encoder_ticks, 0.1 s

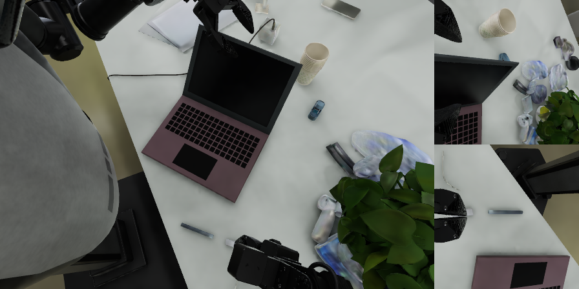R joints -91 -64 129 -106 -5 -22 47, 258 -192 78, -29 43 -86, 67 73 14, 0. L joints -4 29 9 -123 -13 57 -74, 468 252 208, 49 -59 -65, -77 -64 0, 92. Camera 205 -188 706, 15 37 -92, 93 -37 0
1014,1315,3514,842,1987,1797,2577,0,2007,2382,2151,643,1904,2693,1206,92

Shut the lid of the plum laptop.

1014,1315,3514,842,1987,1797,2577,0,2016,2374,2151,659,1905,2668,1216,92
